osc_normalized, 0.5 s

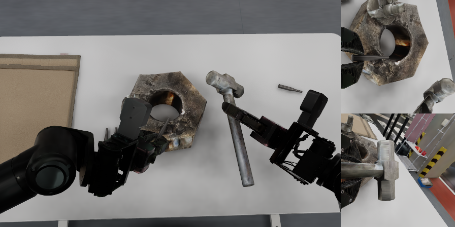R 502 -176 133, 71 52 -47, 4 -70 -71, 30. L 427 9 109, 52 -37 -77, -47 -88 10, 13. Camera 149 -4 864, 42 -3 -91, -2 -100 2

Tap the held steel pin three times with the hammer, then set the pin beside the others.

[0.084, -0.179, -0.173, -0.556, -0.072, -0.050, 1.00, -0.185, 0.403, -0.060, -0.139, 0.058, 0.350, 1.00]
